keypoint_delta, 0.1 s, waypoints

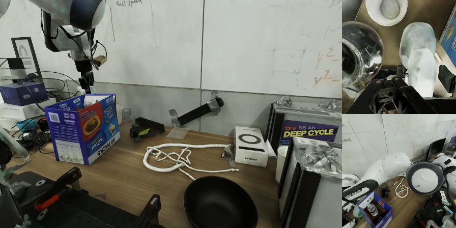R -439 188 892, -2 99 14, 10 14 -99, 52. Camera 416, -1 34 94, 100 3 0

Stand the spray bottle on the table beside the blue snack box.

R499500500501500504503500496
